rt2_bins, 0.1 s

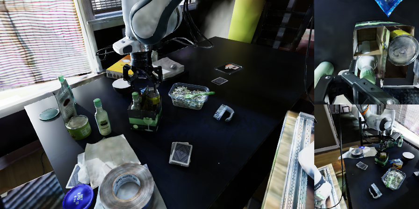R 600 72 164, -1 2 -100, -91 -42 0, 88. Camera 191 500 525, 51 -63 -59, -79 -61 -3

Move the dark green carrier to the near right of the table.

0 128 128 128 128 128 128 0
